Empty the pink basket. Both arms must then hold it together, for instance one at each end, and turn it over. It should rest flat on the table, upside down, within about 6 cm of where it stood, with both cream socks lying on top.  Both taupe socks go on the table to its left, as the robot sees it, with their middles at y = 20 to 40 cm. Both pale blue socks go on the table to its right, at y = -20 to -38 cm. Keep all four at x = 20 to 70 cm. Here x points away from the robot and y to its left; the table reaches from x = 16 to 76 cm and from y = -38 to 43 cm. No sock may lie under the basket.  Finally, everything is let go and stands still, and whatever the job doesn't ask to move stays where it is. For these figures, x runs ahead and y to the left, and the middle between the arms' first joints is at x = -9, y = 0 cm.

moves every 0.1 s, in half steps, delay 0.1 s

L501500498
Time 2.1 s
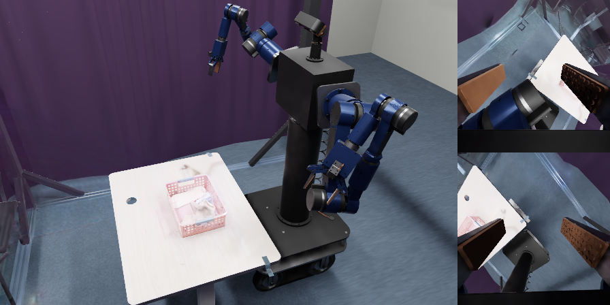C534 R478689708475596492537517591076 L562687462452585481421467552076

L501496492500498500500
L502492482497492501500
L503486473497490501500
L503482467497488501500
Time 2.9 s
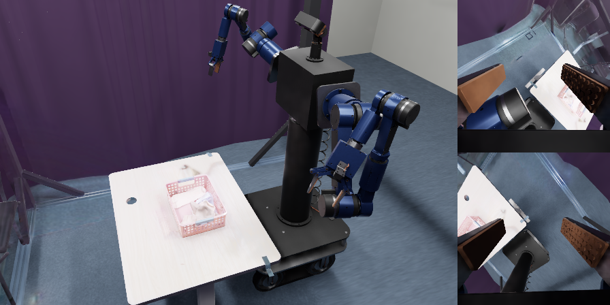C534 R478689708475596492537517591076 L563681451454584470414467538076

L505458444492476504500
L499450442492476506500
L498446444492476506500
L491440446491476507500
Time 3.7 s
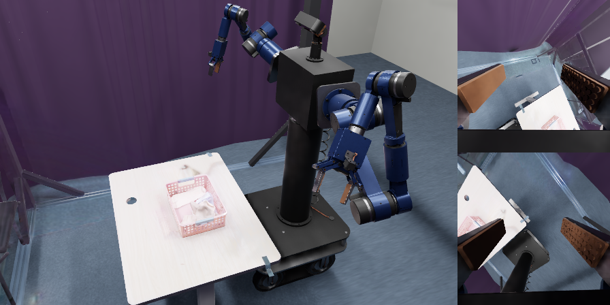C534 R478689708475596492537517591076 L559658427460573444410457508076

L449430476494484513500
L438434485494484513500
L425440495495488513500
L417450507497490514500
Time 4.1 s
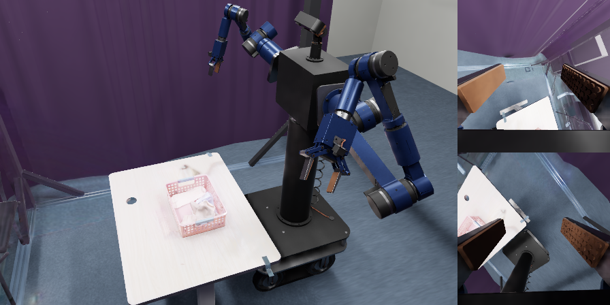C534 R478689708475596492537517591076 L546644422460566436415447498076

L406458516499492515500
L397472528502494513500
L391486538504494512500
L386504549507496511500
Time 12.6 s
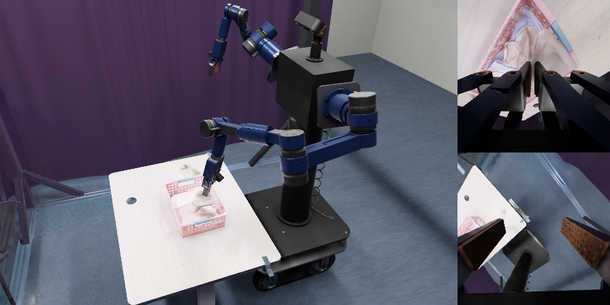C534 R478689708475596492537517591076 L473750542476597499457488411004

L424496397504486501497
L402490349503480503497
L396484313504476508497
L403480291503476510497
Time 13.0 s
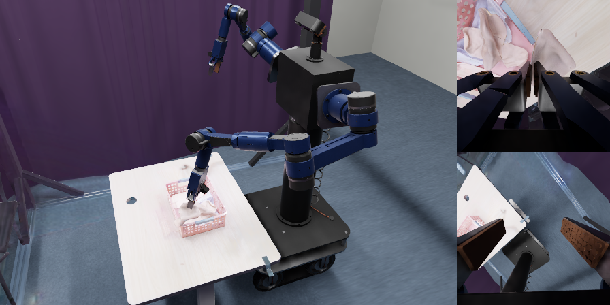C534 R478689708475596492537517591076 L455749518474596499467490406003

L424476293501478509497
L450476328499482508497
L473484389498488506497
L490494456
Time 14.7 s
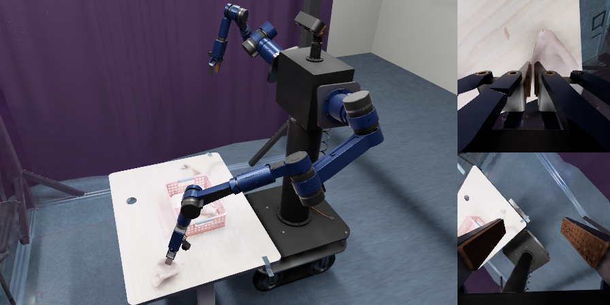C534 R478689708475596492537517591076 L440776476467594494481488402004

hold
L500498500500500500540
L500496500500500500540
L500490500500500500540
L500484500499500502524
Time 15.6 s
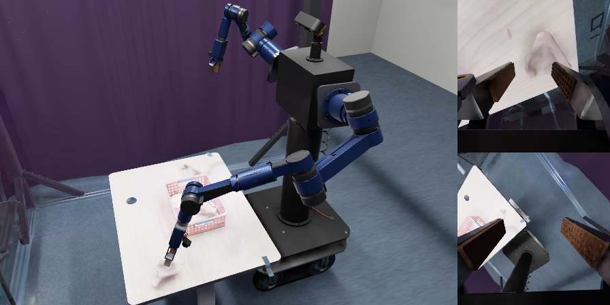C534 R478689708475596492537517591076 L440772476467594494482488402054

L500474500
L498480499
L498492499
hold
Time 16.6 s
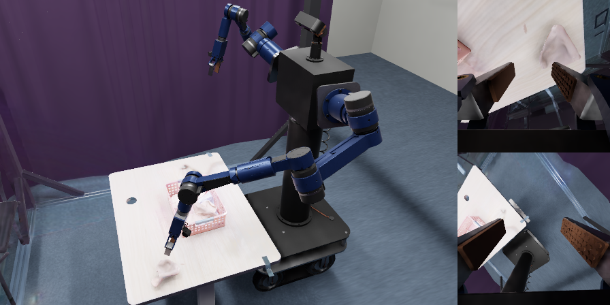C534 R478689708475596492537517591076 L441765489468595499477491403054

L549442737504534499500
L569438727503536499500
L580442695500534500500
L572456641499526502500
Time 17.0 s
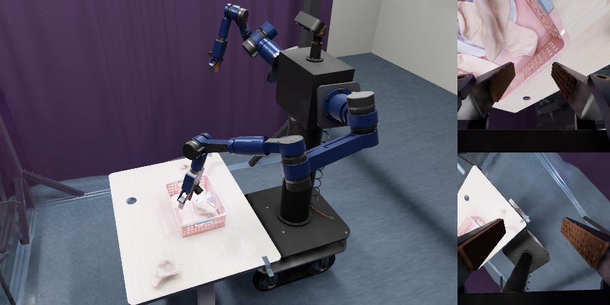C534 R478689708475596492537517591076 L453753537471595509454494411054

L546474580499516502500
L519492530500506500500
L502498505
hold
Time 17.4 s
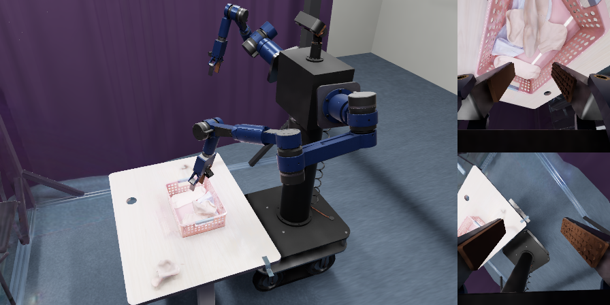C534 R478689708475596492537517591076 L462749553471595512445494417054

hold
hold
L492536504500506500500
L483616513500514500500
L492678516500520500500
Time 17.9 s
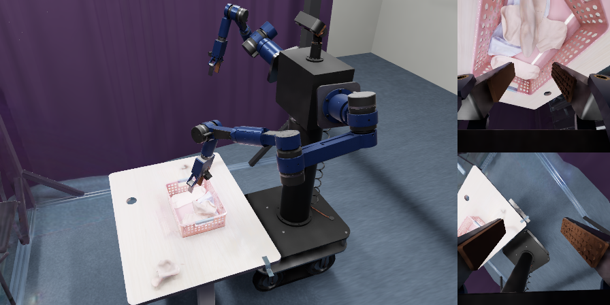C534 R478689708475596492537517591076 L460755553471595513443493418054

L508652513501516498500
L511566504
L506514502
hold
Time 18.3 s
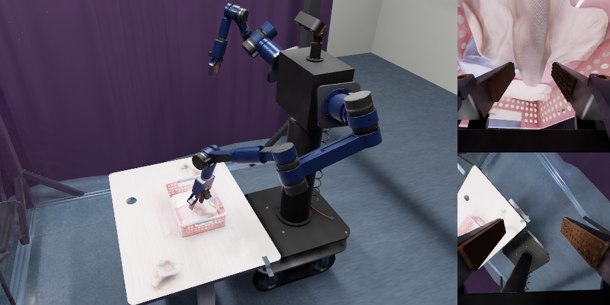C534 R478689708475596492537517591076 L460779556473595515435494424054

hold
hold
L500500500500500500460
L500500500500500500460
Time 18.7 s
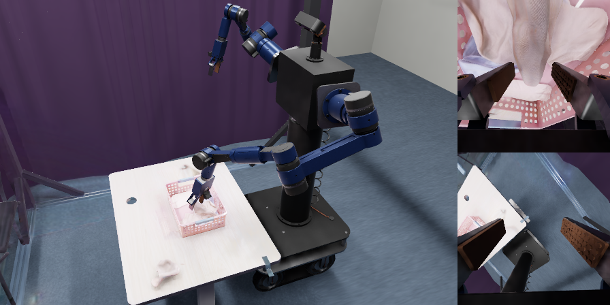C534 R478689708475596492537517591076 L460779556473595515435494424049

L500500500500500500460
L500500500500500500460
L500500500500500500460
hold
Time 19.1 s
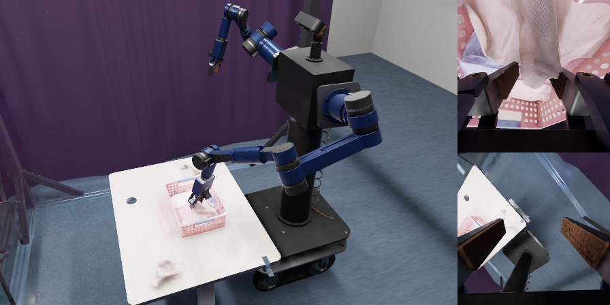C534 R478689708475596492537517591076 L460779556473595515435494424043

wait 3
L494472500
L484400499
L479328499
L492294499
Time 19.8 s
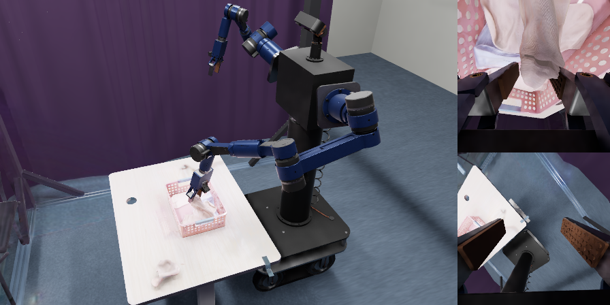C534 R478689708475596492537517591076 L458764556473595515435494424042

L507308498499500502460
L509372499499500502467
L503448499499500502467
L500490500499500502467
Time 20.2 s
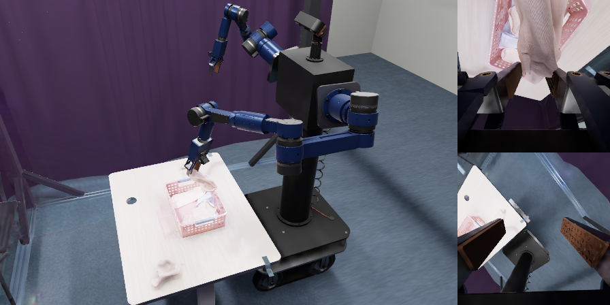C534 R478689708475596492537517591076 L459732555472595515436493424033

hold
hold
hold
hold
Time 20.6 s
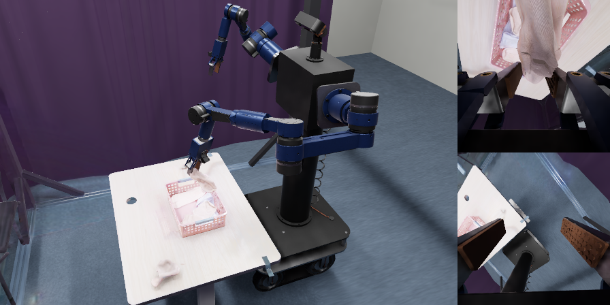C534 R478689708475596492537517591076 L460731556472595515435493424033

hold
hold
L492508474503498499490
L475530407503496497478
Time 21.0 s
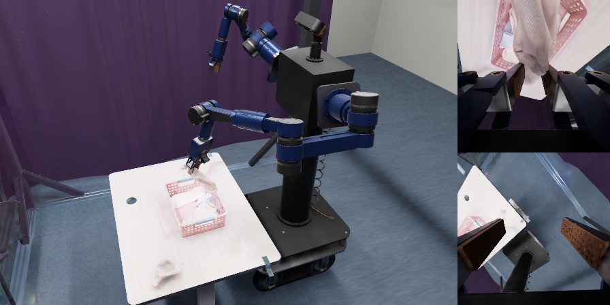C534 R478689708475596492537517591076 L460732555473595515435493424023

L464554324503490497478
L469570261503484499478
L491576234500484500490
L513568257496484501490
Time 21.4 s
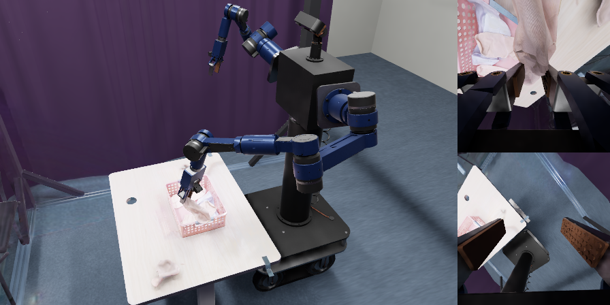C534 R478689708475596492537517591076 L453743515472595515440495420023

L519542337496488501490
L512516434
L504502489
hold
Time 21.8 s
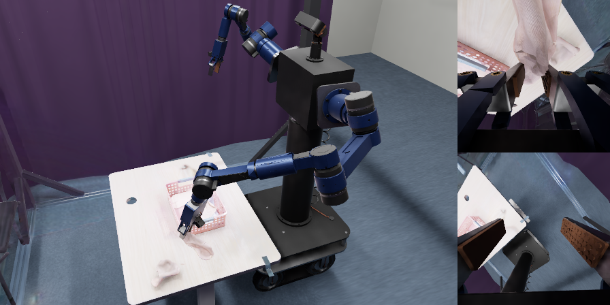C534 R478689708475596492537517591076 L456751486471595511446493416023

hold
hold
hold
L494540500
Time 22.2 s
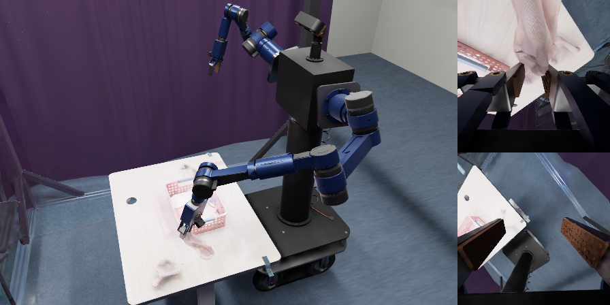C534 R478689708475596492537517591076 L456751486471595511446493416023

L489628500
L502692505
L518662504
L517574506
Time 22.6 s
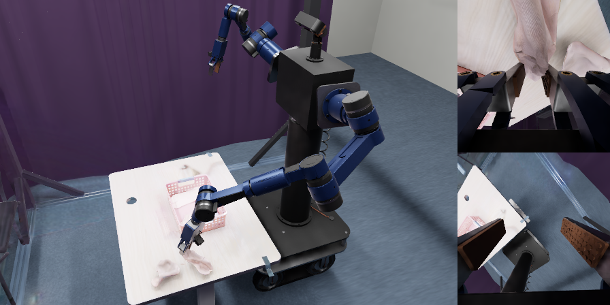C534 R478689708475596492537517591076 L454777487470595511445493417023

L504512499
L502502501500500500480
L502502501500500500480
L502502501500500500480
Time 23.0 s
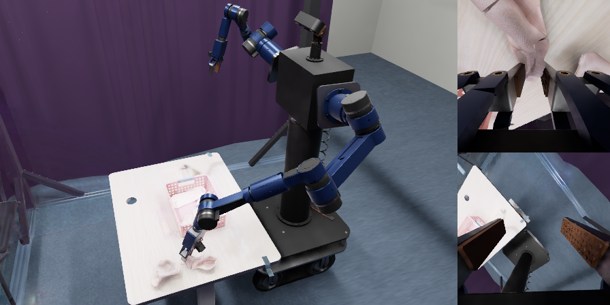C534 R478689708475596492537517591076 L454782486470595511446493416021

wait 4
L500500500500500500525
L502498501500500500525
L502492501501500498521
L500486500501500498506
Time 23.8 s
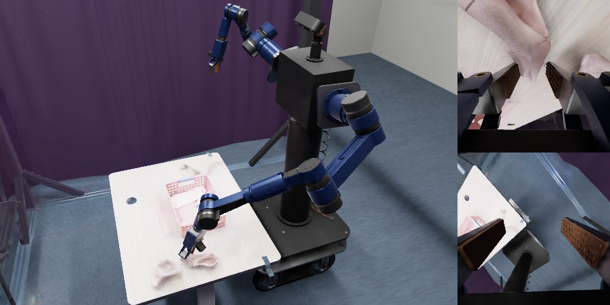C534 R478689708475596492537517591076 L455782487471595511446493416041

L500478500
L499474497
L498482499
L498482499
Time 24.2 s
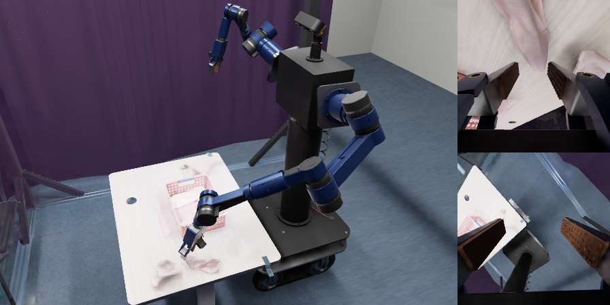C534 R478689708475596492537517591076 L456778487471595512445494416043

L500476500
L500482500
L498494499
hold
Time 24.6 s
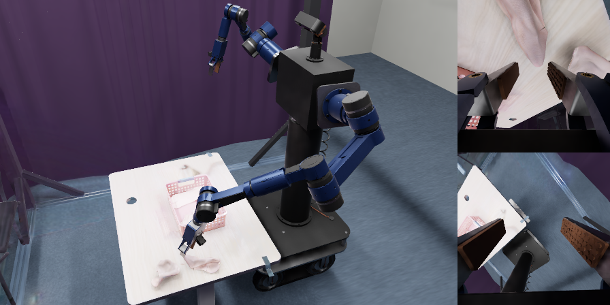C534 R478689708475596492537517591076 L455775488471595512445494416043

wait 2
L499492508
L498478529501492496500
L497460550504486495500
L496446560504484495500
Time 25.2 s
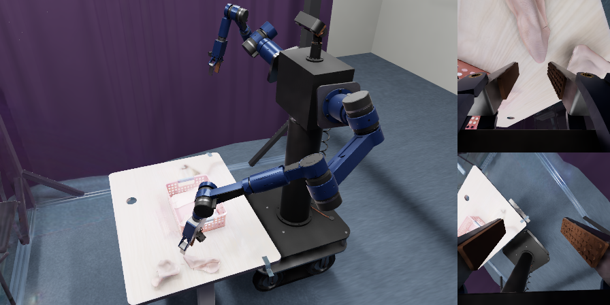C534 R478689708475596492537517591076 L455771491472595511450495414043

L500446559502482494500
L498452548501486496500
L498468529501492498500
L500486513
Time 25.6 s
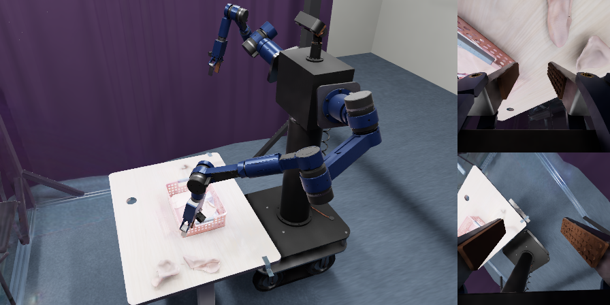C534 R478689708475596492537517591076 L455761502475596510460499408043

L499498502
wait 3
L501500503
L500502511501496498500
L500504519499492497500
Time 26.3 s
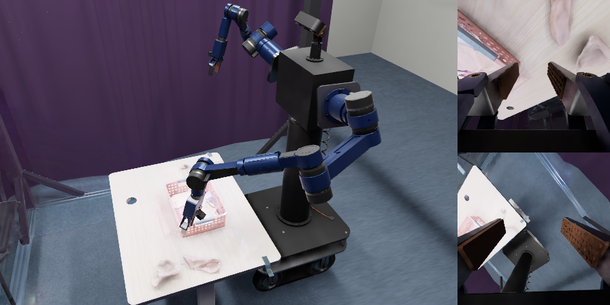C534 R478689708475596492537517591076 L456760503475596509462499408043

L500504530499488497500
L500504536499486497500
L500506542498484499500
L500506549498480499500
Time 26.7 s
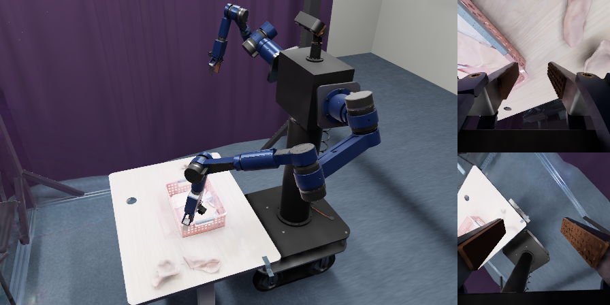C534 R478689708475596492537517591076 L456761510476597506471499404043

L501506553498478499500
L501504558497478501500
L500502559497476501500
L498500561497474503500
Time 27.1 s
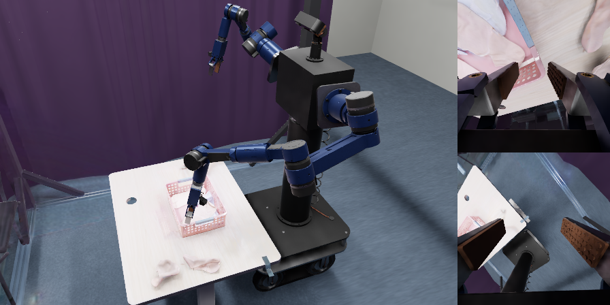C534 R478689708475596492537517591076 L456763521476597500490497401043

L499498559498474506500
L499496559497476508500
L499496559497476508500
L497494558499476510500
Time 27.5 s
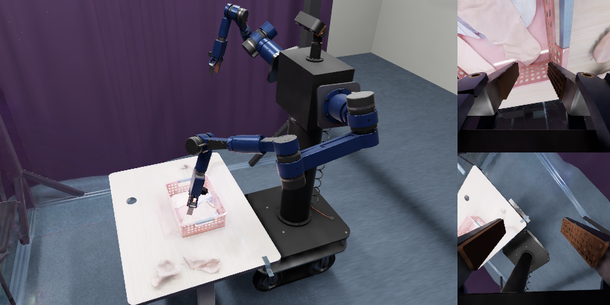C534 R478689708475596492537517591076 L456762533472596493512496401043

L498492554500478511500
L499492551500480511500
L498492544500482511500
L499492540501486509500
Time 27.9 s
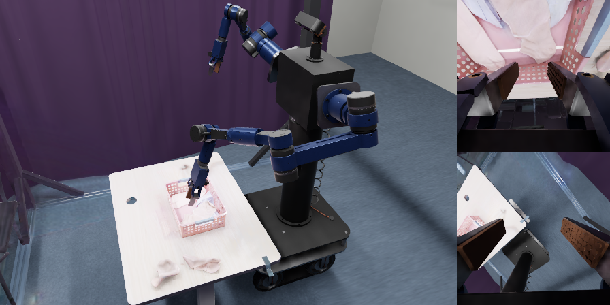C534 R478689708475596492537517591076 L455761543466593487530497404043

L500492532502488507500
L498494523502492507500
L500498513
L502500505
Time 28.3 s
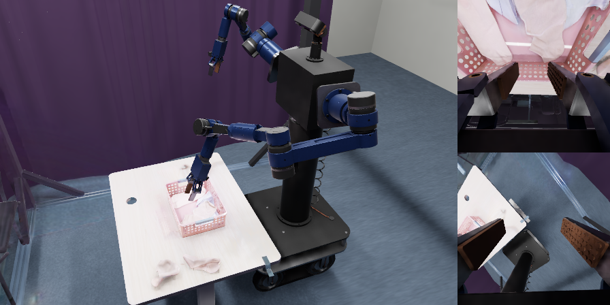C534 R478689708475596492537517591076 L454759549463591485538500407043

hold
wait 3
L497514503
L490552505502502494500
L487590506503506491500
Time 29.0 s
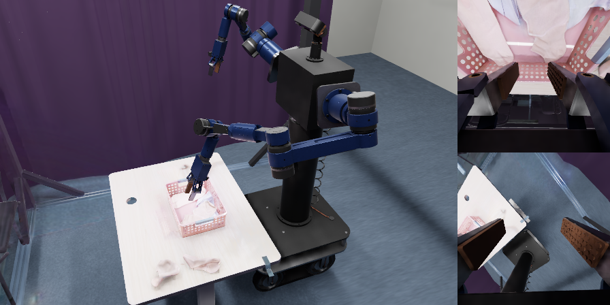C534 R478689708475596492537517591076 L453762550463592485537500407043

L490608503503508491500
L498602499503506492500
L499566496
L504526499
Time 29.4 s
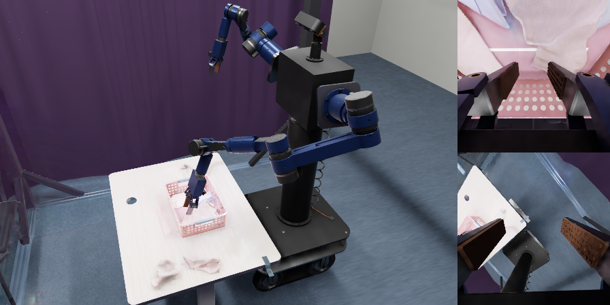C534 R478689708475596492537517591076 L451782549467594489533500405043

L503506499
hold
hold
hold
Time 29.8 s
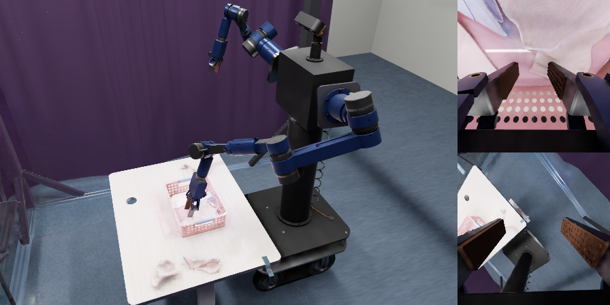C534 R478689708475596492537517591076 L452784550468594489533500405043

L499498502501502498460
L500500500501502498460
L501500498500500500469
L500500500500500500486
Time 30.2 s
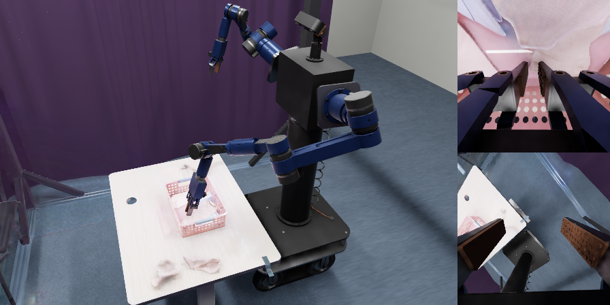C534 R478689708475596492537517591076 L452784550468594489532500405012

L499500502500500500492
L499500502500500500492
L500500500500500500492
hold
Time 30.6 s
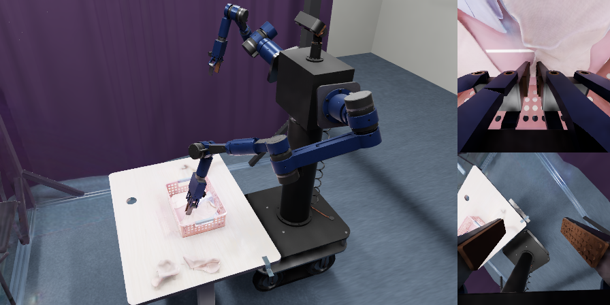C534 R478689708475596492537517591076 L451784550468594489532500405009

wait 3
L497484501
L492442504
L489392507504500501492
L495354502
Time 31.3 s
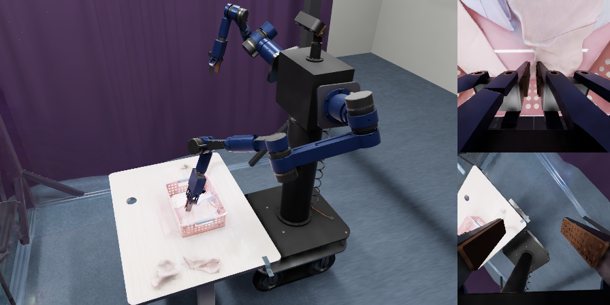C534 R478689708475596492537517591076 L451775551468594490532500405009

L509332499
L524330498
L537350492497500501492
L537382490
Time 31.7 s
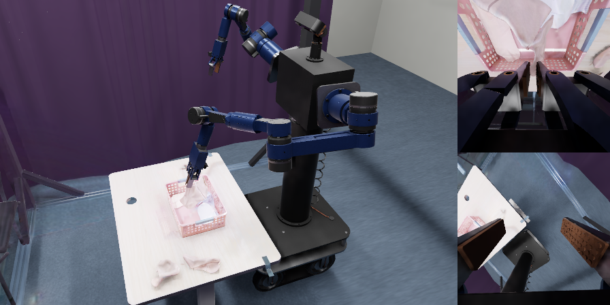C534 R478689708475596492537517591076 L456742551468594490532501405009

L523430493
L510474495
L501494498
hold
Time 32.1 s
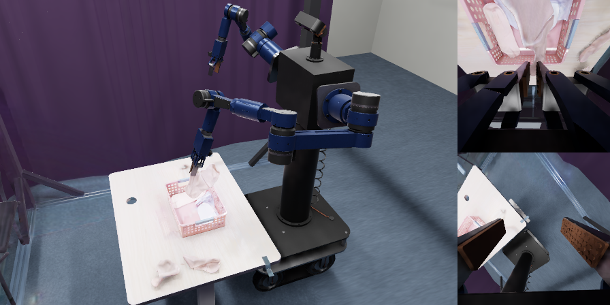C534 R478689708475596492537517591076 L460729550468594489532501405009

hold
hold
hold
hold
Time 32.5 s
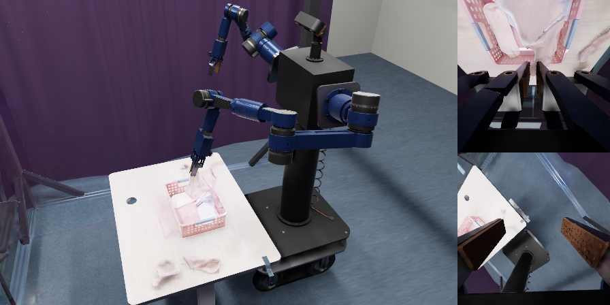C534 R478689708475596492537517591076 L460729550468594489532501405009

hold
hold
L500500500498502499492
L503502499498504499492
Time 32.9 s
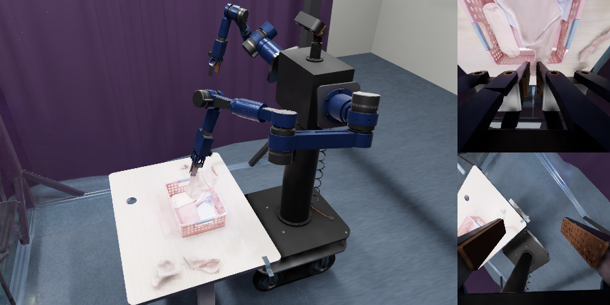C534 R478689708475596492537517591076 L460729549468594489532500405009

L505502498501506498492
L505502491499510496492
L506504487498512495492
L509504486498514495492
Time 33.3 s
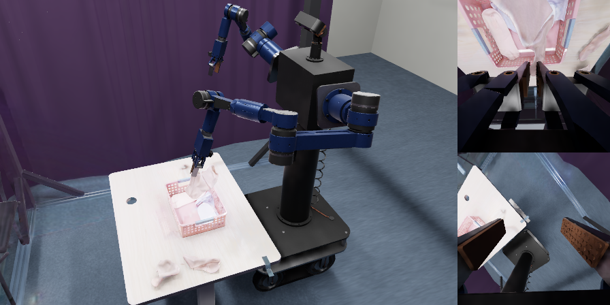C534 R478689708475596492537517591076 L461729548469595490526499404009

L512506485498518495492
L512506483498520495492
L515506482498522493492
L515506480498524493492
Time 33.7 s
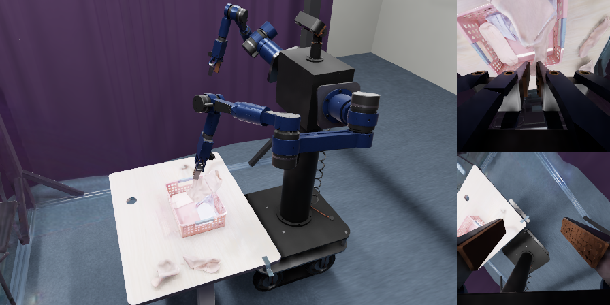C534 R478689708475596492537517591076 L464730545472596493512496401009

L519506477498526493492
L521506476498528493492
L521506476498530493492
L523506476500530494492
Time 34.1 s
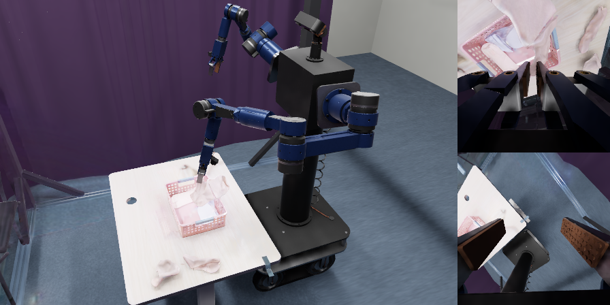C534 R478689708475596492537517591076 L468732541476597497490495401009

L524506474500532494492
L524506472500534494492
L528506476502534494492
L530504474502536494492
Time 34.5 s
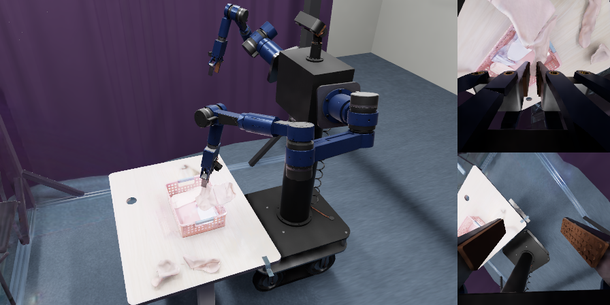C534 R478689708475596492537517591076 L473733536481598503464496407009

L530504474501536496492
L530504474501536496492
L531502477503538497492
L531500477504538499492
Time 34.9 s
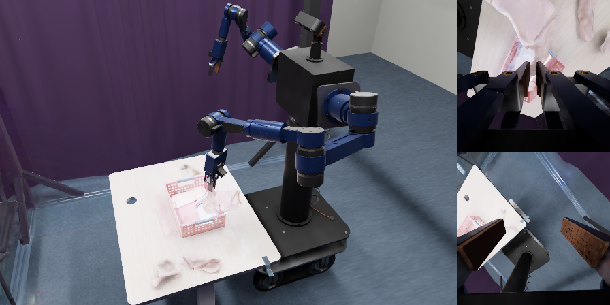C534 R478689708475596492537517591076 L480734531486599510438499422009

L531500477504538499492
L533500478504536501492
L533500480506536502492
L534498480506538502492
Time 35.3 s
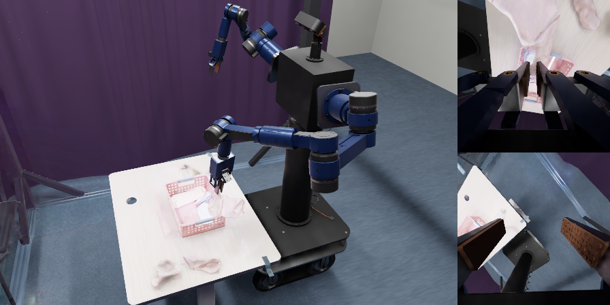C534 R478689708475596492537517591076 L487734527489598517417501444009

L534498482505536504492
L532496481504536506492
L531496483504534506492
L531496485506532506492
